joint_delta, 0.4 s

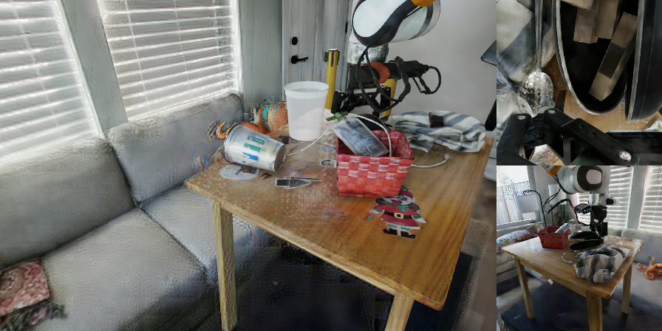R joints -6 5 -2 -120 0 125 20, 554 -71 29, -2 0 -100, 45 90 0, 88. Camera 144 601 337, 71 -52 -48, -62 -79 -6

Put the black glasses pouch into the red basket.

R499496500483501520484500
